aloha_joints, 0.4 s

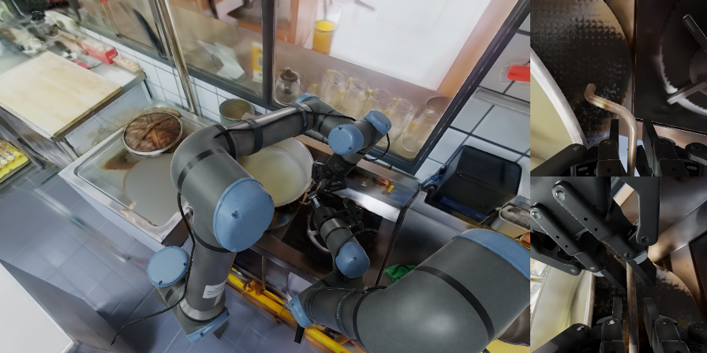R joints -27 -107 -143 44 72 73, 431 73 193, 66 62 -42, 0 -56 -83, 20. L joints -108 -111 -84 -98 102 -25, 468 73 191, -32 30 -90, 2 -95 -32, 22. Camera -88 -62 1006, 50 31 -81, 53 -85 0
[-1.880, -1.936, -1.473, -1.716, 1.772, -0.432, 0.26, -0.469, -1.869, -2.491, 0.765, 1.251, 1.281, 0.23]

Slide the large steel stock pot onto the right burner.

[-1.880, -1.936, -1.473, -1.715, 1.773, -0.430, 0.00, -0.469, -1.865, -2.490, 0.762, 1.250, 1.282, 0.00]
